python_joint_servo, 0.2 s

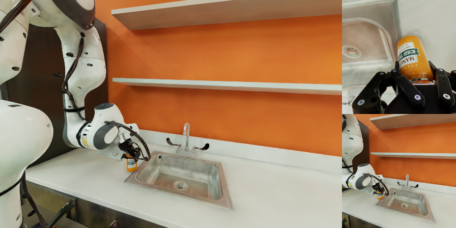R joints 17 14 -15 -161 4 204 3, 480 -9 66, 49 -5 -87, 11 99 0, 58. Camera -91 -364 423, 96 25 -15, 26 -96 5
arm.servo_j([0.294, 0.252, -0.264, -2.810, 0.064, 3.567, 0.059])
arm.gripper.move(0.058)

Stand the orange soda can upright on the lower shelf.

arm.servo_j([0.294, 0.184, -0.278, -2.825, 0.050, 3.518, 0.026])
arm.gripper.move(0.017)
